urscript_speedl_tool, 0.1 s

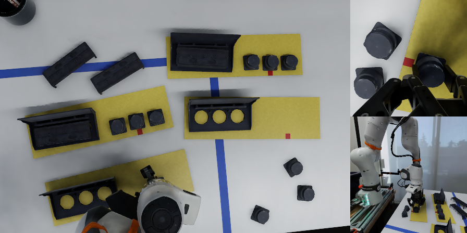R 11 935 -140, 0 100 0, -48 0 88, 40. Camera 966, 6 100 5, 100 -6 0

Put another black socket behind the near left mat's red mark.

speedl(in_tool([-0.007, 0.000, 0.017, 0.00, 0.00, 0.00]), a=5)
rq_move(233)
